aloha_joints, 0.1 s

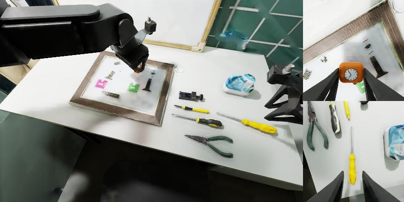R joints -81 83 96 -133 -76 15 65, 356 -272 90, 11 23 -97, 91 -41 0, 33. L joints 77 -32 -92 106 80 28 -69, 549 71 52, 17 -19 -97, -72 -70 1, 40. Torso joints 140. Base. Camera 216 25 393, 49 0 -87, -1 -100 0
[1.341, -0.564, -1.602, 1.848, 1.402, 0.493, -1.200, 0.40, -1.410, 1.457, 1.672, -2.326, -1.324, 0.261, 1.130, 0.33, 0.140, 0.000, 0.000, 0.000]

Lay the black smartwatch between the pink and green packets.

[1.354, -0.628, -1.619, 1.859, 1.402, 0.296, -1.190, 0.29, -1.410, 1.457, 1.672, -2.326, -1.324, 0.261, 1.130, 0.34, 0.140, 0.000, 0.000, 0.000]
